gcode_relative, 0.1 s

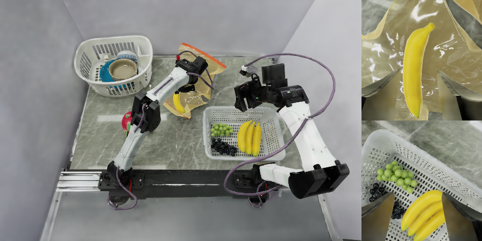R 277 -219 240, 56 35 -75, 52 -85 -1, 62. L 431 37 105, 48 27 -83, 31 -94 -13, 50. Camera -173 44 923, 47 -1 -88, 0 -100 1

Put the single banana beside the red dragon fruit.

T1 G91 G1 X0.0 Y0.2 Z0.4 A0.0 B0.0 C0.0 S62.5
T2 G91 G1 X-3.5 Y2.8 Z-13.1 A1.2 B2.0 C-0.8 S49.9
